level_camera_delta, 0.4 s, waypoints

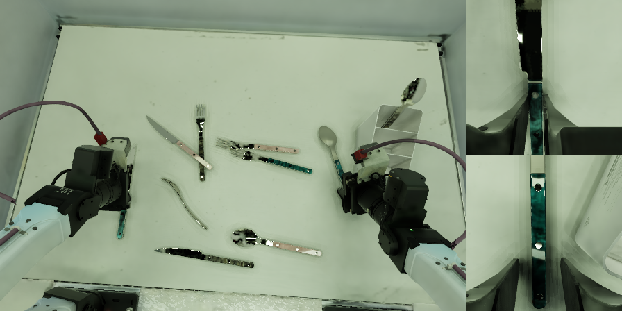R 279 730 130, -17 74 65, 97 0 26, 37. L -273 732 110, 1 94 35, 100 1 -4, 12. Camera 749, -1 96 28, 100 1 0

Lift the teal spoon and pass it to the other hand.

R500500499500501500463 L501502499499500500488
